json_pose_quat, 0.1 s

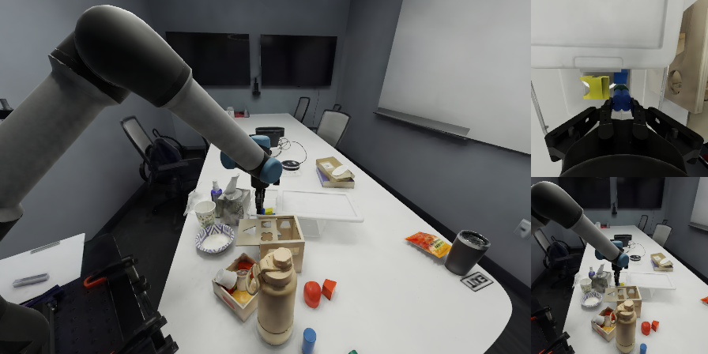R 678 85 97, -8 -7 -99, -76 -64 10, 34. Camera 215 -412 592, 63 63 -45, 71 -71 0
{"arm": {"position": [0.678, 0.085, 0.097], "rotation": [0.047, 0.906, -0.420, -0.022], "gripper": 0.034}}

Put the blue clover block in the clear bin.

{"arm": {"position": [0.678, 0.084, 0.097], "rotation": [0.048, 0.905, -0.421, -0.023], "gripper": 0.049}}
